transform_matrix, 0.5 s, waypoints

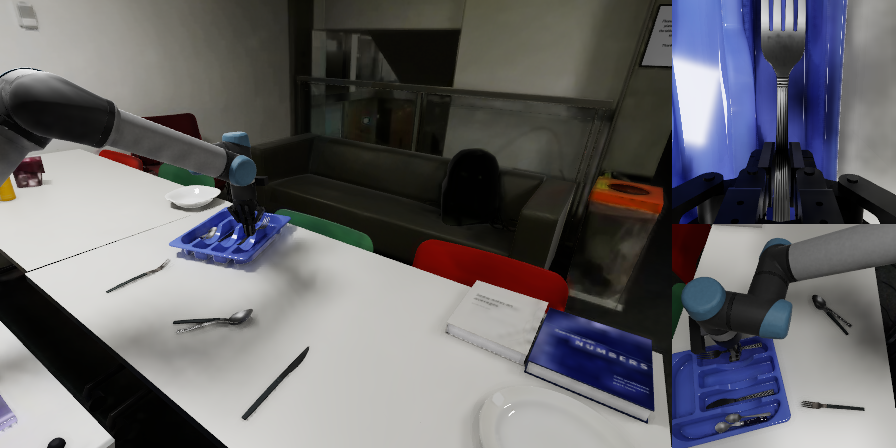R 766 8 86, 0 -11 -99, 28 -96 10, 9. Camera 10 -835 616, 75 51 -41, 57 -82 3
matrix: 0.961 0.278 0.000 0.766 0.277 -0.955 -0.105 0.008 -0.029 0.101 -0.994 0.086; gripper: 0.009

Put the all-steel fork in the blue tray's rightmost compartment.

matrix: 0.961 0.277 0.002 0.766 0.276 -0.956 -0.105 0.009 -0.027 0.101 -0.994 0.059; gripper: 0.000
